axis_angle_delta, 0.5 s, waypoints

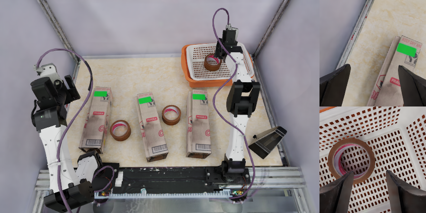R 626 -323 138, 75 -19 -64, -25 -97 0, 49. L 252 409 296, 82 34 -46, 38 -92 0, 73. Camera -176 -26 961, 49 5 -87, 5 -100 -3

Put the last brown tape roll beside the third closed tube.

right position: 3.0 -0.5 -7.1; rotation: -0.38 0.44 0.81 0.3; gripper: 4.0
left rotation: -0.42 0.91 0.06 0.1; gripper: 7.4
